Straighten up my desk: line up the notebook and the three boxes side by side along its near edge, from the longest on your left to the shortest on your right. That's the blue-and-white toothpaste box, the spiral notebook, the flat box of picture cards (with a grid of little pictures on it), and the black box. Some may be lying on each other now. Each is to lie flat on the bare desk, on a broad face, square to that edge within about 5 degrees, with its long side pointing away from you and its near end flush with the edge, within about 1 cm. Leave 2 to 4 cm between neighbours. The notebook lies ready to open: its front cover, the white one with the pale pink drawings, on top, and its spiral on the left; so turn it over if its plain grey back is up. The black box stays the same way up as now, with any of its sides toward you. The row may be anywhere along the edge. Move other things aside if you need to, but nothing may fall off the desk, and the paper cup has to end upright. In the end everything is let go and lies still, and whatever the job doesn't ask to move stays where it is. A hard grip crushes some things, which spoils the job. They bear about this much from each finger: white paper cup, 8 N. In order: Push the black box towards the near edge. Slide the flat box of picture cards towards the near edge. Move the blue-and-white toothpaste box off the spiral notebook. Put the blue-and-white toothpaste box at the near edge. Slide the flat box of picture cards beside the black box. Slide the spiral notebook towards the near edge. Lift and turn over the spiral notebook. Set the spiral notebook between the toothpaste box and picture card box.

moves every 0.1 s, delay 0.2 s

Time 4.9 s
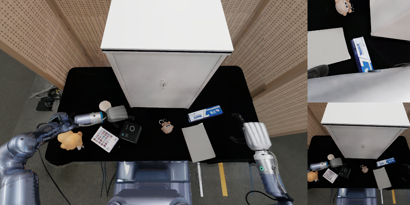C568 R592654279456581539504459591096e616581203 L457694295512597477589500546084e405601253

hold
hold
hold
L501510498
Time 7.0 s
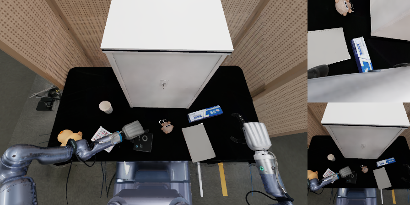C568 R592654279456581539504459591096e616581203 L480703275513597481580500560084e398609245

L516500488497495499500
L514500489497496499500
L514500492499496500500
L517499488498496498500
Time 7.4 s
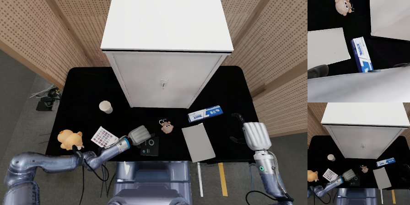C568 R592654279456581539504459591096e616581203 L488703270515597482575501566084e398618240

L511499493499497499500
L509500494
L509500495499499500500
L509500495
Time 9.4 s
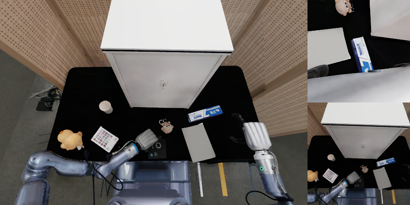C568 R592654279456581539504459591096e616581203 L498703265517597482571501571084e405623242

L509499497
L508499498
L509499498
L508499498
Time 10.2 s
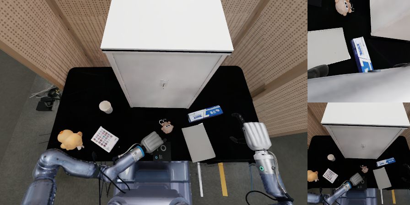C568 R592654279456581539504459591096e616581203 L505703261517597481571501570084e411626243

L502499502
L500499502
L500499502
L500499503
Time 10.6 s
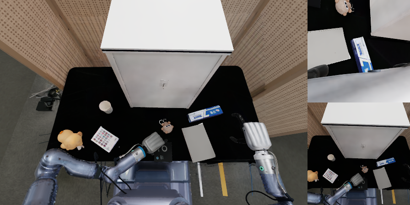C568 R592654279456581539504459591096e616581203 L506703260517597481571501570084e412627243

L500499502
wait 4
L497492503
L494484506
L481479510501497502513
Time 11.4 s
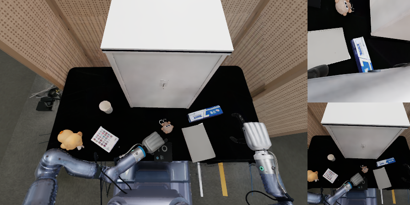C568 R592654279456581539504459591096e616581203 L506702261518597481571501570084e411626244

L471479509501495504513
L465489508501493505508
L463500506501492505500
L461504505501491505500
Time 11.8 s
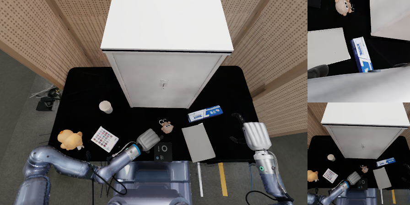C568 R592654279456581539504459591096e616581203 L498694264515597484568502574089e406620245

L475502504501494503500
L476503504502495504500
L469505504502494505500
L462506505502492505500
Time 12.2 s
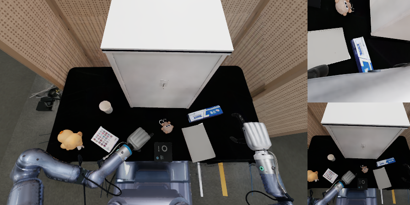C568 R592654279456581539504459591096e616581203 L486695266511598487560504580090e401617243

L476504503501494503500
L476504503501495503500
L470505503501494504500
L462506505502491506500
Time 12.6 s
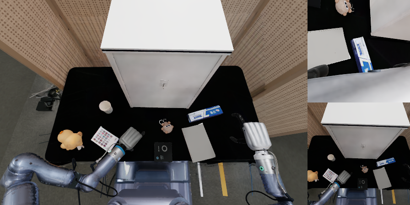C568 R592654279456581539504459591096e616581203 L474697268507599490553505585090e396617239

L476504503501494504500
L476504503501495503500
L469505504502493504500
L462506505502492505500
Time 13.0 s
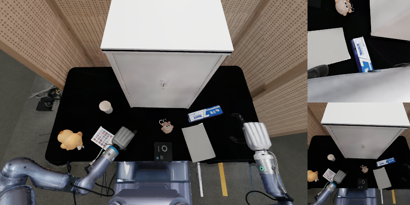C568 R592654279456581539504459591096e616581203 L463698270502600493544506589090e393616236

L476504503501495503500
L475504503501495504500
L469505503501493504500
L462506505502491506500
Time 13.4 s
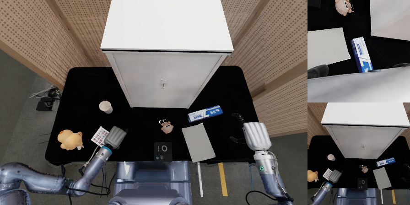C568 R592654279456581539504459591096e616581203 L452700271497600495536506593090e389615232

L475504503501495504500
L476504503501495503500
L469506504502493504500
L462507504502492505500
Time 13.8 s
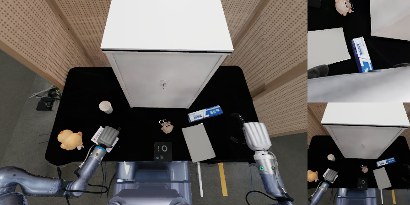C568 R592654279456581539504459591096e616581203 L439702273491600497527506596090e387615229

L476504502501495503500
L476504503501495504500
L470505504501493504500
L462506505502491505500
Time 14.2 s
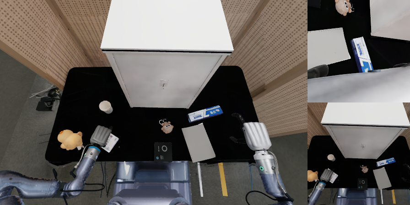C568 R592654279456581539504459591096e616581203 L428704275486599498518505598090e385614226

L475504503501494504500
L478504502501495503500
L476505503501495503500
L474505503501494504500
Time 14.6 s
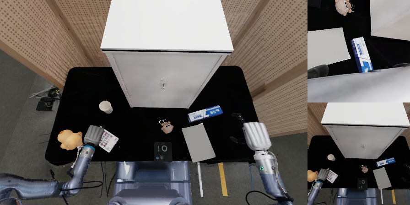C568 R592654279456581539504459591096e616581203 L417705276481598498509503600090e385615224

L479504503501495503500
L484503502501496502500
L491502500
L494504500
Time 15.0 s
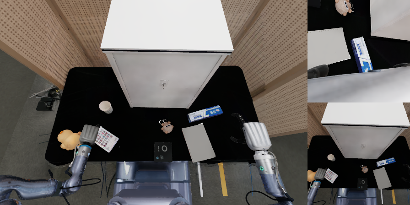C568 R592654279456581539504459591096e616581203 L408707278476597499502502600090e384615223

L493506500500498500500
L494507499
L495507499500499501500
L495506500
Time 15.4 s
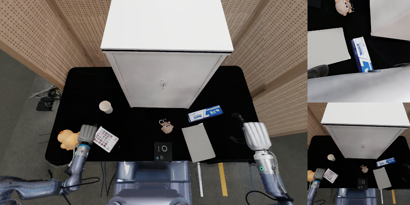C568 R592654279456581539504459591096e616581203 L405709278475597499500501600090e385616223

L496506499500499500500
L496506499500498500500
L498504499
L499502499
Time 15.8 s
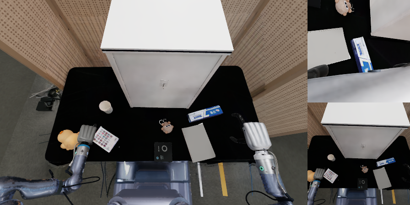C568 R592654279456581539504459591096e616581203 L403711278474597499499501600090e385618222

hold
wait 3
L501511499
L504521500500501500500
L507520499
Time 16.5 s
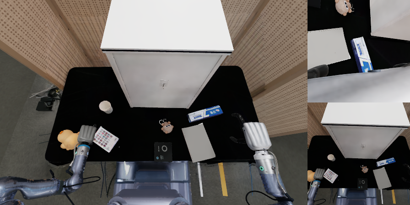C568 R592654279456581539504459591096e616581203 L403713278474597499497500600090e386620222

L506515499
L508508500500501500500
L511503500499503500500
L515500503499507500500
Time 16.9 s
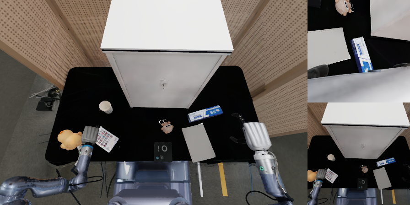C568 R592654279456581539504459591096e616581203 L405719278474597499498500600090e389624222

L518500505500511500500
L522500505500514500500
L524501504500515500500
L525501503500515500500
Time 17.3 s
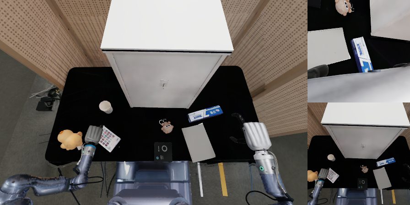C568 R592654279456581539504459591096e616581203 L410719280474597502509501600090e390624223

L526501502499515500500
L526501500499516500500
L526501499499516500500
L525501498499516501500
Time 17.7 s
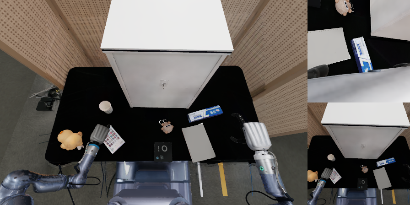C568 R592654279456581539504459591096e616581203 L421719281476597508531500595090e391622227

L524502497499515500500
L516502497499510500500
L513502496499508501500
L514502495499509501500
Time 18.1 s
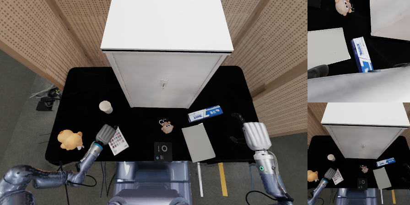C568 R592654279456581539504459591096e616581203 L429719282477597512547500588090e392620231

L515502494499509500500
L511502495499507500500
L509501497500506500500
L508501496500506500500
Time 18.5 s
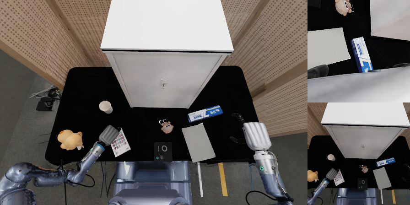C568 R592654279456581539504459591096e616581203 L434719280478597514556501583090e393620232

L509502495499505500500
L509502495499505500500
L509502495499506500500
L507502496499504501500
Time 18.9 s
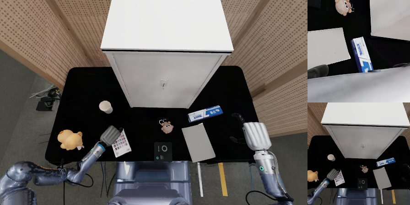C568 R592654279456581539504459591096e616581203 L436719280479596516560500580090e393620233

L503502497
L502502497
L502502497
L502502497
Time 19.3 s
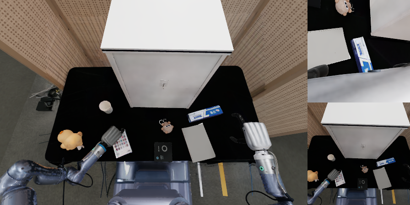C568 R592654279456581539504459591096e616581203 L438719280479596517563500578091e394619234

L502502497
L501502497
L501502498
L501502498
L501501498
L501501498
L500502498
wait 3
